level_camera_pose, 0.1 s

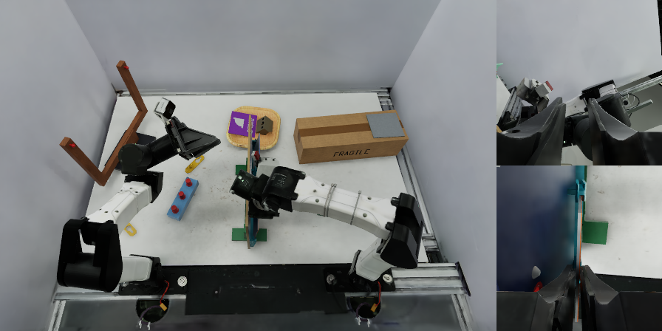R 11 800 320, -12 91 39, 99 14 -2, 3. L -102 609 437, 90 -27 34, -15 -93 -34, 24. Camera 959, -2 86 51, 100 2 0
R503700330488591539599514498003 L474652359590473534485407466024

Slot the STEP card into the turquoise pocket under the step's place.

R503701330486591540599516498000
